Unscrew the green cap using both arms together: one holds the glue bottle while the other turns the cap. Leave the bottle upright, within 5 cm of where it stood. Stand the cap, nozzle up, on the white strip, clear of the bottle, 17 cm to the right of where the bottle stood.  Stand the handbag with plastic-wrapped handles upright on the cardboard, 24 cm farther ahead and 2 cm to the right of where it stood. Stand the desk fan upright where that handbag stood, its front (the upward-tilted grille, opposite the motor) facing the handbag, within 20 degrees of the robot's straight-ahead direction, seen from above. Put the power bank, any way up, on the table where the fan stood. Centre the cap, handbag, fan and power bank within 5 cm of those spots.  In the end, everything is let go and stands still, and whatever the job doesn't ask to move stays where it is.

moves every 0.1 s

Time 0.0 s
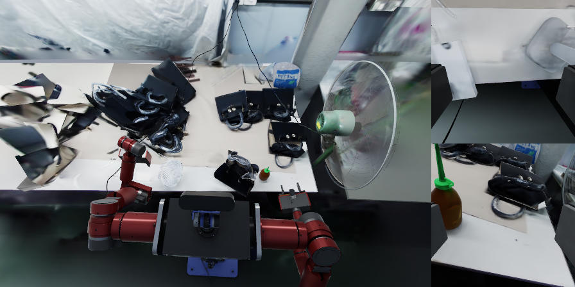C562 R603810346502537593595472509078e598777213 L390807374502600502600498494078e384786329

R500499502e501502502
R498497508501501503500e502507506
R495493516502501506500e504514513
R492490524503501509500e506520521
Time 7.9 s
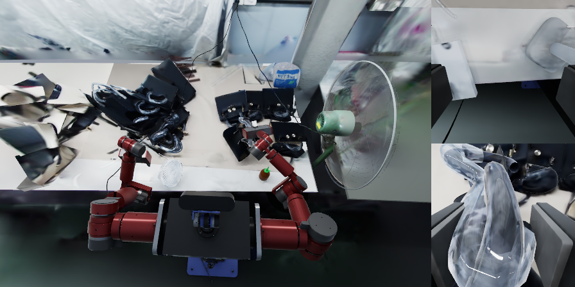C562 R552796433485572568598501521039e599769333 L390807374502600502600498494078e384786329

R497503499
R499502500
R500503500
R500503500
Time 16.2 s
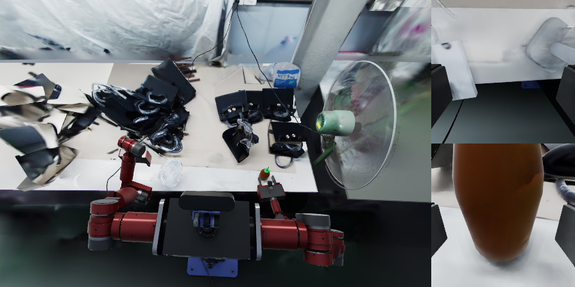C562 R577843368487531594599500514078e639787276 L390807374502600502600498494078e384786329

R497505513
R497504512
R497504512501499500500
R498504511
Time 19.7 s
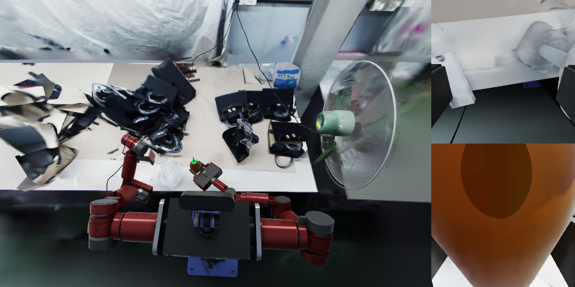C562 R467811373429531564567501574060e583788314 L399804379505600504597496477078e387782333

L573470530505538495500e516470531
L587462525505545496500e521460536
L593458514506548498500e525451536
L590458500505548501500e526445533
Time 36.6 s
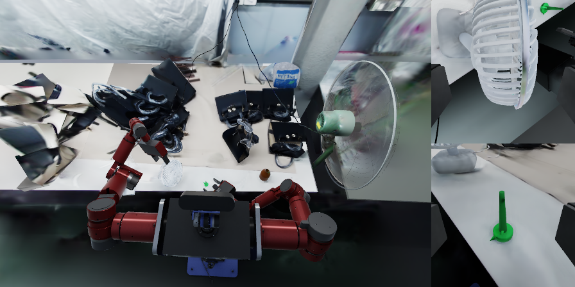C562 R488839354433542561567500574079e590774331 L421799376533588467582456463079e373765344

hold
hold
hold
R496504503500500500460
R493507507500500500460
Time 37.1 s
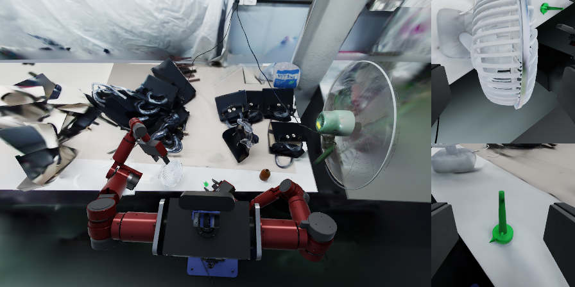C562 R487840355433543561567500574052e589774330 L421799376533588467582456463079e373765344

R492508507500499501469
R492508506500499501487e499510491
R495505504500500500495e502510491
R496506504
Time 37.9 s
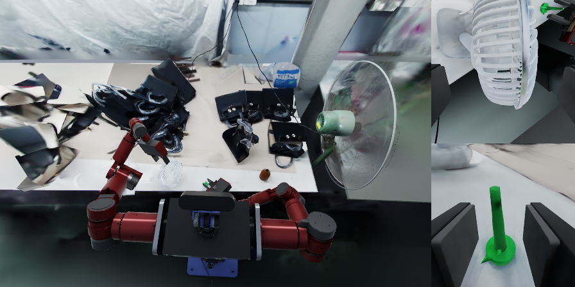C562 R482846360432542560567500575032e585777327 L421799376533588467582456463079e373765344

R496504503e499506494
R498502501500500500468e502506495
R500501500500501500468
R500500500500500500486
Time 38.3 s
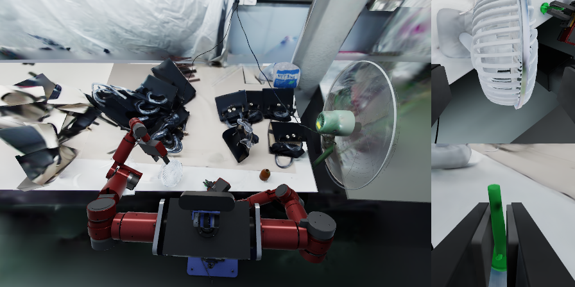C562 R481847361432542560567500574008e585779326 L421799376533588467582456463079e373765344

R500500500500500500493
R500500500500500500493
R500500499500500500493
R500485500
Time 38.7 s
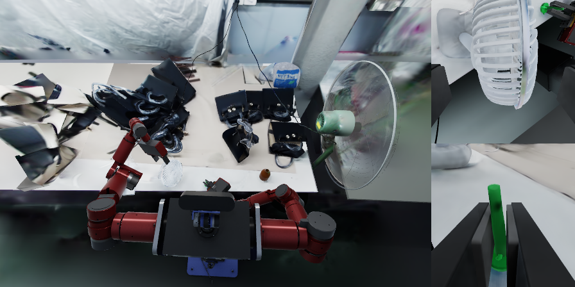C562 R481845361432542561567500574008e585779326 L421799376533588467582456463079e373765344

R500471500
R501481502
R500495501
hold
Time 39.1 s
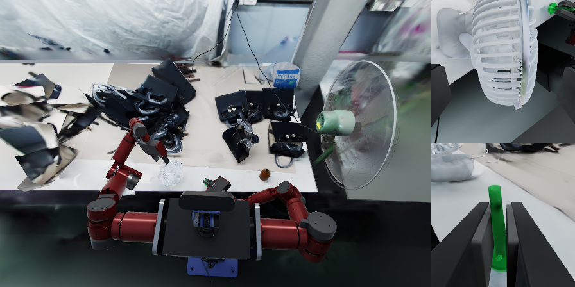C562 R481839361432542561567500574008e588776328 L421799376533588467582456463079e373765344

hold
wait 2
R506498504500502501493e505501500
R521491515498509503493e518505497
R544485529497518505493e534510492
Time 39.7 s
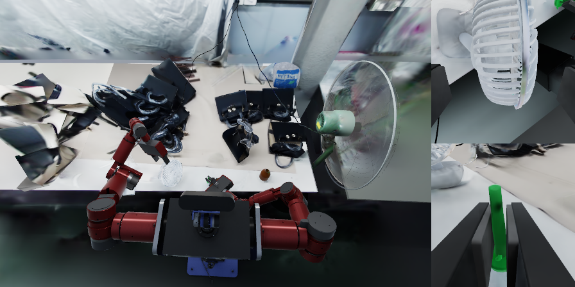C562 R488836366438540567574503567008e593778327 L421799376533588467582456463079e373765344

R570481540497526506493e547513486
R596479546496532505493e558513479
R619479545496535502493e564510472
R636478536497536499493e565505466
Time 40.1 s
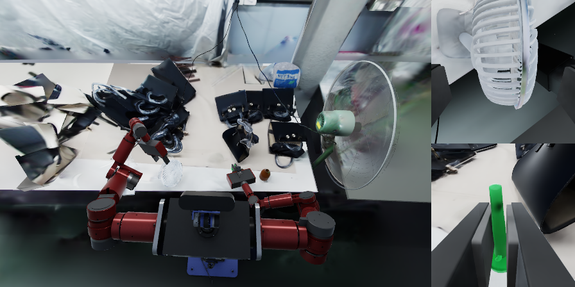C562 R526826382468540586595510530008e614782319 L421799376533588467582456463079e373765344

R642476523498535497493e562500462
R636475509498532495493e555495462
R618476498499527494493e545491466
R589479492499520495493e533491473
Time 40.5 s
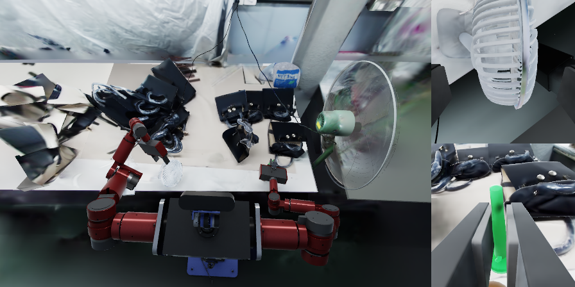C562 R587814385518542589598502479008e637780302 L421799376533588467582456463079e373765344

R551487493499511496493e519494483
R518496497500504498493e507498494
R503500499
hold
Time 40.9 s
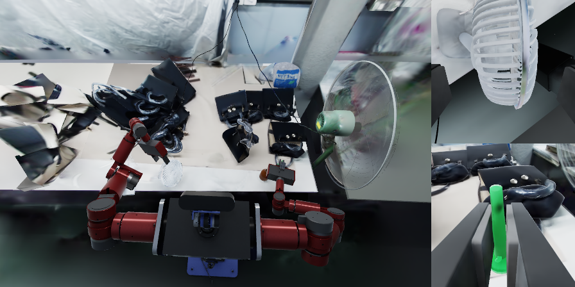C562 R596811383525542587596499472008e641779298 L421799376533588467582456463079e373765344

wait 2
R505507499500502501493e501500498
R518527497499507501493e500503493
R534547492498512500493e499507488
R544557486499514500493e499508485
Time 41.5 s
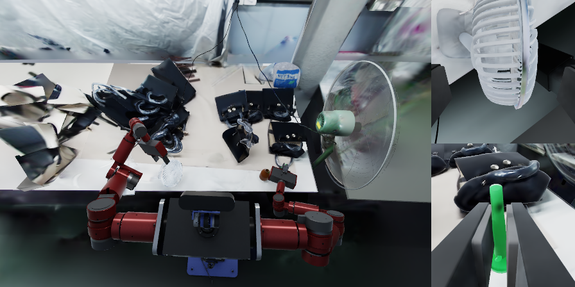C562 R607826381536543583591501460008e641781295 L421799376533588467582456463079e373765344

R546556482500514499493e498508485
R541545481500512498493e498507487
R525528487500507499493e499505491
R509511494e500502496
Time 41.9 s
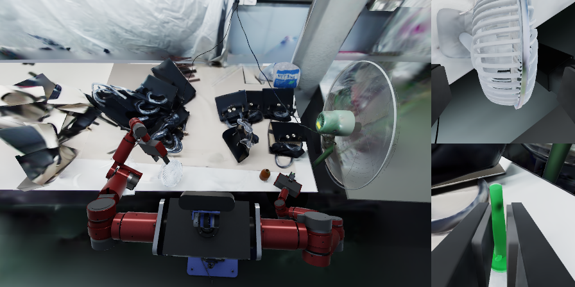C562 R620842374548542577585500447008e640783290 L421799376533588467582456463079e373765344

R501502498
hold
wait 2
R501506500
R501512500
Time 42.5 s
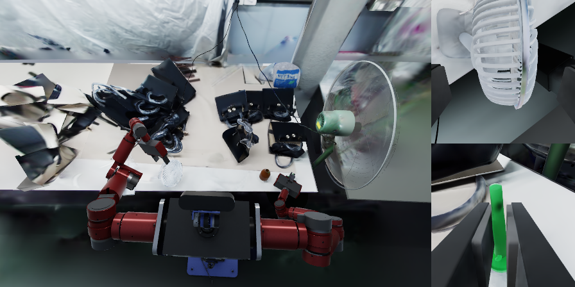C562 R621843374548542577585500447008e640784290 L421799376533588467582456463079e373765344

R500513500
R500509500
R500504500500499499525
R500501500500499499525
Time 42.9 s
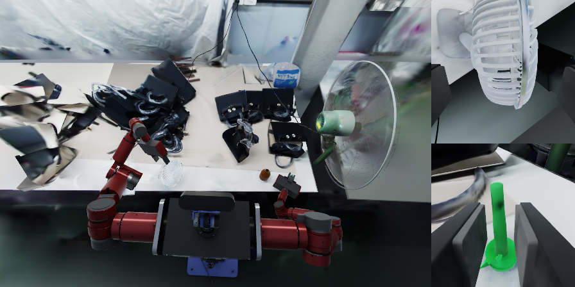C562 R621847374548542577585500447026e638785290 L421799376533588467582456463079e373765344

R500500499500500500513
hold
hold
hold
R495487492500500500540
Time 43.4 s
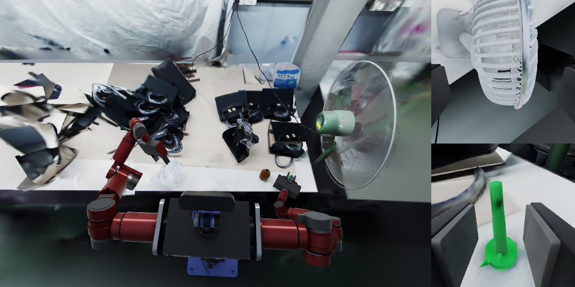C562 R620845373548542577585500447041e639785290 L421799376533588467582456463079e373765344

R490475483500500500540
R489473480500500500528
R489473480499500500508
R493486489
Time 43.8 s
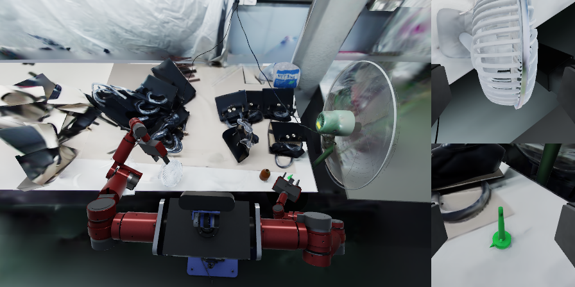C562 R616834366548542577585499447078e641784287 L421799376533588467582456463079e373765344

R498498498
hold
hold
L503505497500499501500
L505510495499498501500
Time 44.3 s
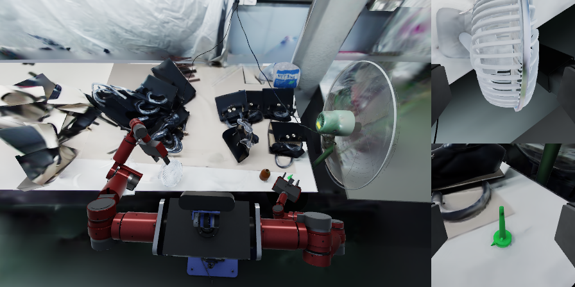C562 R615834366548542577585499447078e641784287 L422800375532589467583456464079e373766344

L505512494499498500500
L505512494500497500500
L505512494
L503508495500499500500
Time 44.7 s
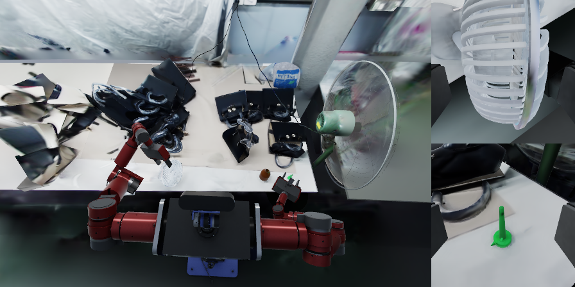C562 R615834366548542577585499447078e641784287 L424805373534589468584456467079e373770341

L503508495
L504511495
L504512494
L504512494
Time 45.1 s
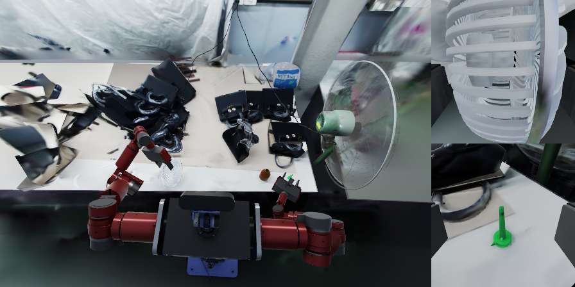C562 R615834366548542577585499447078e641784287 L425809370534589468584456467079e373773339

L504512494
L503509496
L501504498499500500460
L500501499499500500460
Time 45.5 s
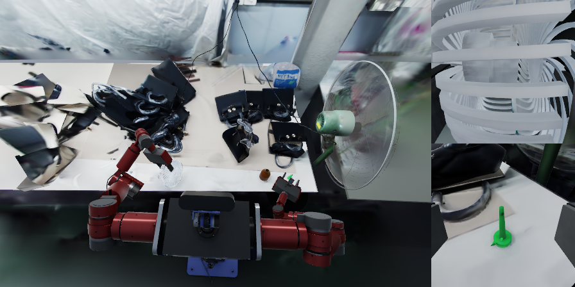C562 R615834366548542577585499447078e641784287 L426812369534588468584456467065e373775338

L501500500500500500460
L501500500500500500460
L500500500500500500460
L500486500500493500490
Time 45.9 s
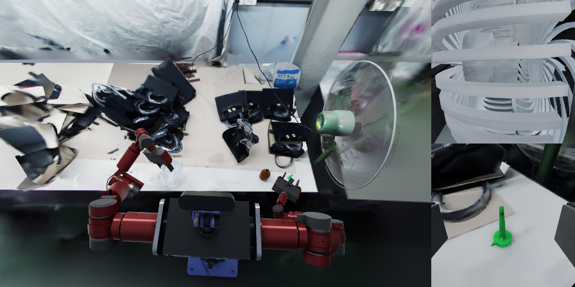C562 R615834366548542577585499447078e641784287 L426811369534588468585456470065e373775338

L501472500500486500490
L501474501501484500490
L500479502501483500490
L500489501500491500490
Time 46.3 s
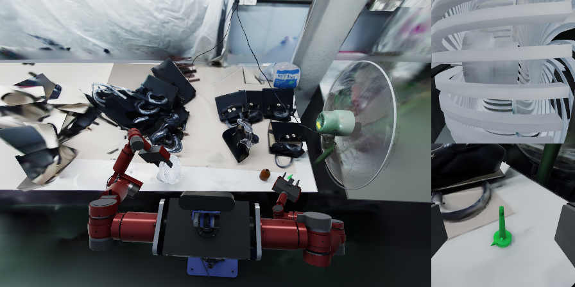C562 R615834366548542577585499447078e641784287 L427801369540589477589457489066e372775337

hold
hold
hold
L500504502501493500490e499507494
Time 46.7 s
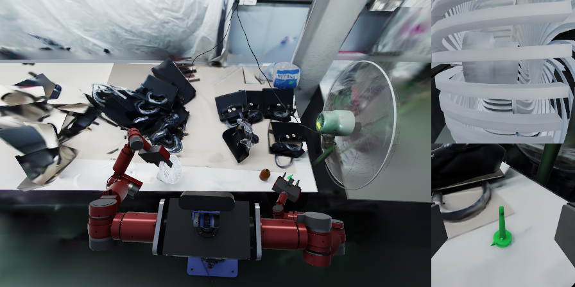C562 R615834366548542577585499447078e641784287 L427801370541589479590457492066e372776336

L499513507501477500490e498519482
L496518510500468499490e497525473
L495514506499475499490e498519478
L497506501499490500490e499508490
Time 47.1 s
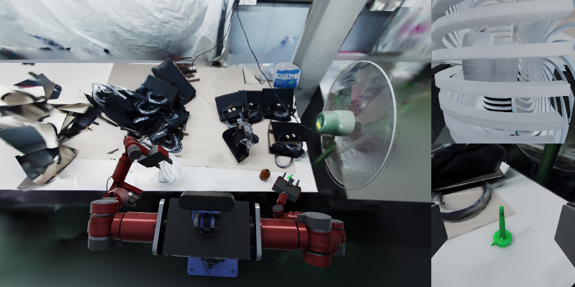C562 R615834366548542577585499447078e641784287 L425806373546588495586456524065e371784328

hold
hold
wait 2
L500506500
L500512500
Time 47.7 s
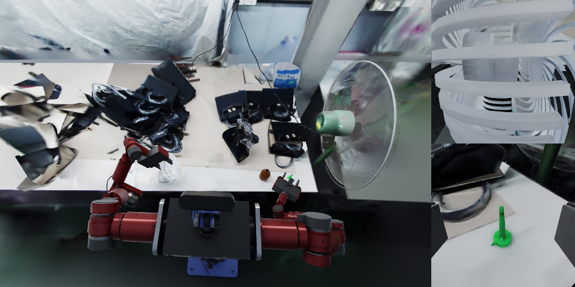C562 R615834366548542577585499447078e641784287 L425808373546588495586456525065e371785327

L499514499
L499510499
L500504499500500500514
L500501500501500500514
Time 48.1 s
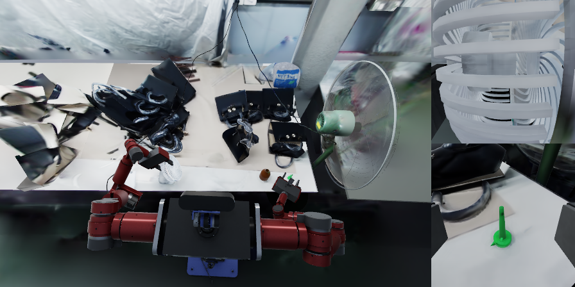C562 R615834366548542577585499447078e641784287 L425811373546588496586456525075e370786325

L500501500500500500508
hold
hold
hold
L500502502493504497500
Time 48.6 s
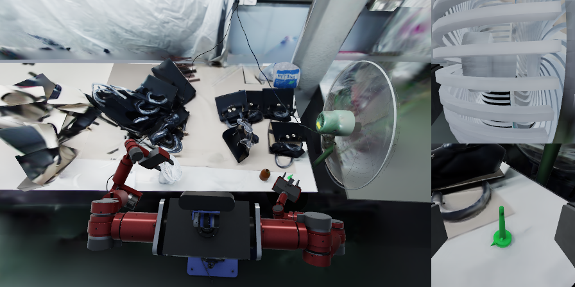C562 R615834366548542577585499447078e641784287 L425811373546588495586456525080e370786325

L499503505487507495500
L498501509486507496500
L499501508485507495500
L500500508485507495500
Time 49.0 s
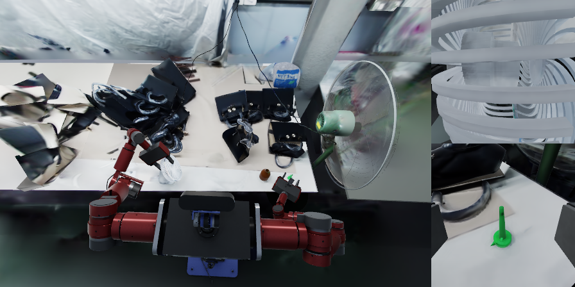C562 R615834366548542577585499447078e641784287 L425813375550580467586456524080e374775337

L500500508485508495500
L501501507485508495500
L502501508487506496500
L501498505492503498500
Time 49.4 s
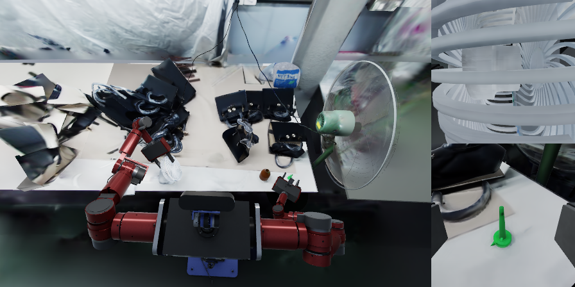C562 R615834366548542577585499447078e641784287 L425815378551568447586455524080e382757350

L501495501496501500460
L501497500499501500460e506489504
L500499500500500500460
L500500500500500500460
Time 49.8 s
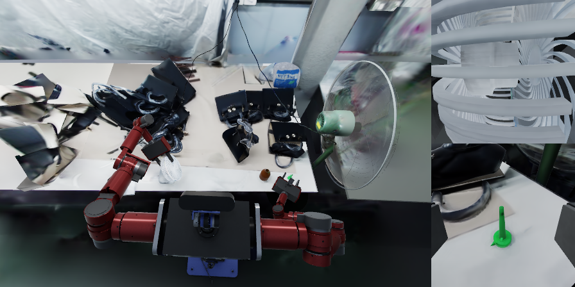C562 R615834366548542577585499447078e641784287 L425814378550567445586456524066e385752352

L500501500500500500460
L512488501500495500490
L512486500500494500490
L514486497500492499490
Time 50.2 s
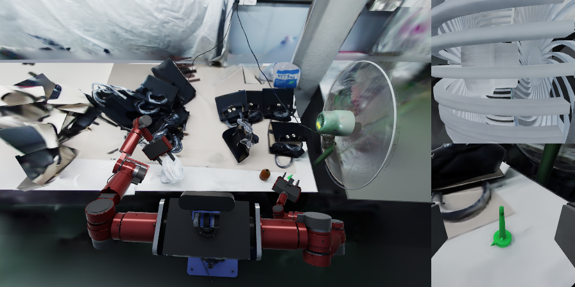C562 R615834366548542577585499447078e641784287 L429809378554567449584456531066e383760349

L528478499500486500490
L533480499501485500490
L534481498500485499490
L535480498500484499490
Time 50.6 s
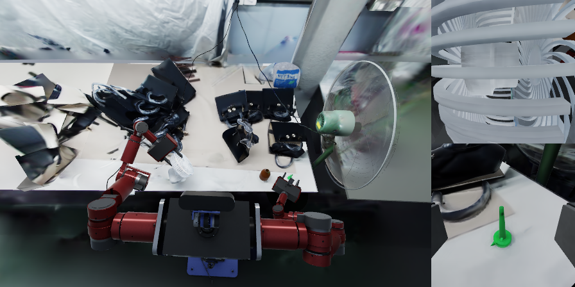C562 R615834366548542577585499447078e641784287 L442800378563567461576456548066e383771342

L535480498501484499490
L535480498501485499490
L535479498500485500490
L536479498500484499490
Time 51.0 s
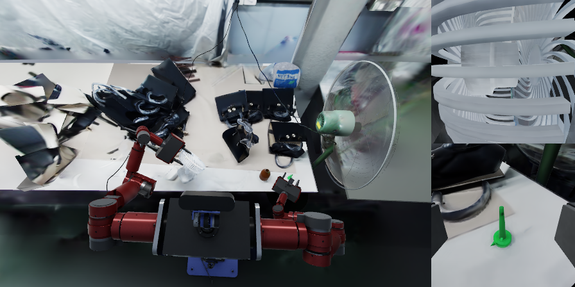C562 R615834366548542577585499447078e641784287 L459790377572567481559456568066e391778337

L536479498500484499490
L535479498500485499490
L536478498501485499490
L536478498500484500490
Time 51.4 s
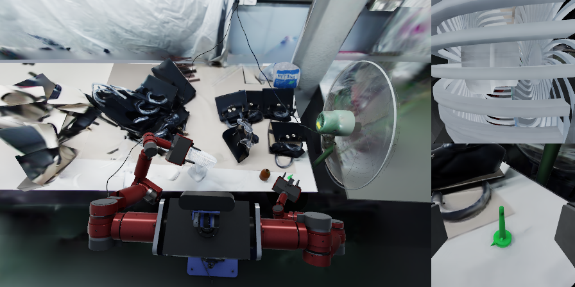C562 R615834366548542577585499447078e641784287 L474781376574567500539456581066e402781334

L536477497500485499490
L536477497501485499490
L521487498500492499490
L506496498
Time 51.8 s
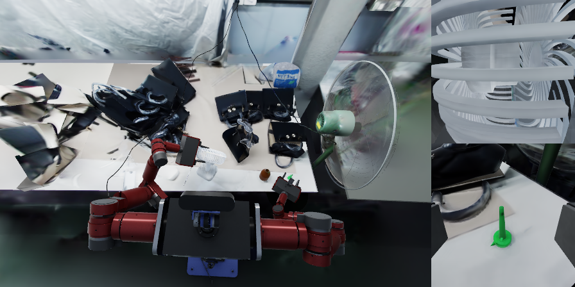C562 R615834366548542577585499447078e641784287 L484774375574566512525456586066e411781332

hold
hold
hold
hold
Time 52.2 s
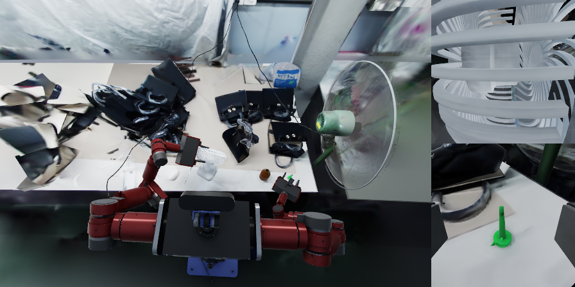C562 R615834366548542577585499447078e641784287 L484774375574566512525456586066e412781332

hold
L505505501499499500490e502501498
L517518505497495500490e508506492
L531534507495491500490e514511484
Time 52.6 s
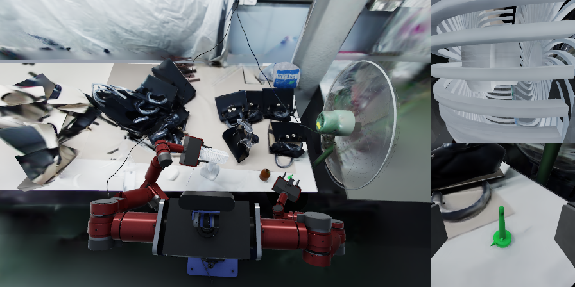C562 R615834366548542577585499447078e641784287 L490779377573567515520458589066e414783329

L542546504494489501490e520513477
L549552499495489502490e523513473
L552551493499491501490e524512470
L550545487502494501490e523511469
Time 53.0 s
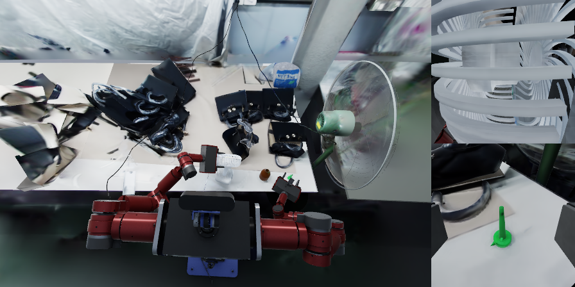C562 R615834366548542577585499447078e641784287 L508798378569568524507461592066e422788319

L545535482503496501490e520507473
L536523483504498500490e515504479
L522512488e509502487
L508505494e504501495
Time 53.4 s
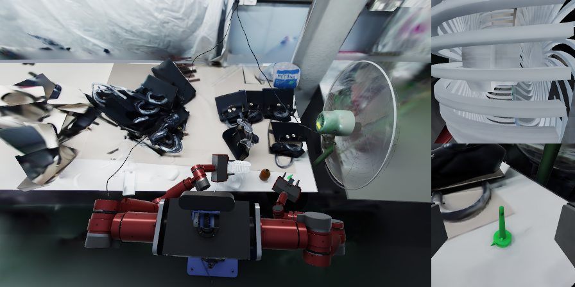C562 R615834366548542577585499447078e641784287 L523809371568567530504456590066e428790310

L502501499
hold
hold
hold
L500505500
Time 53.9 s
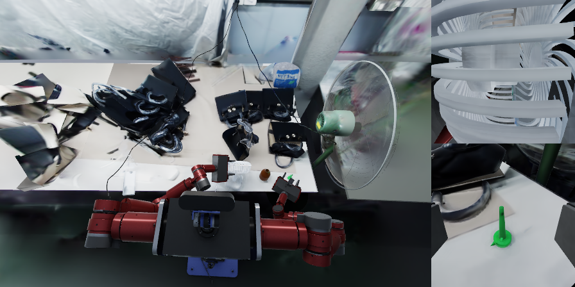C562 R615834366548542577585499447078e641784287 L524809371568567530503456590066e428790310

L500511500
L499515499500499499490
L500510499
L499505499500500501514
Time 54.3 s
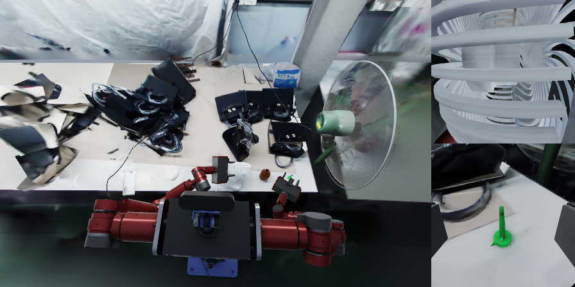C562 R615834366548542577585499447078e641784287 L524813371568566531502456590068e427791308

L500501500500500500514
L500500500500500500508
hold
hold
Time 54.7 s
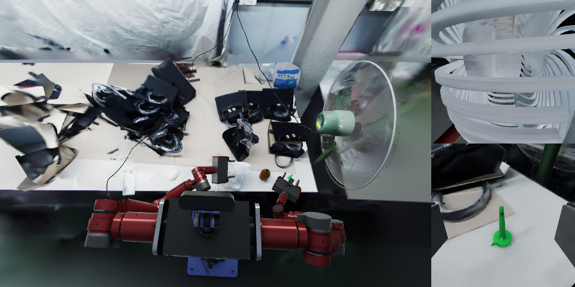C562 R615834366548542577585499447078e641784287 L524813371568566531503456590080e427791308

hold
L485486493
L471471486
L466469485500502501500
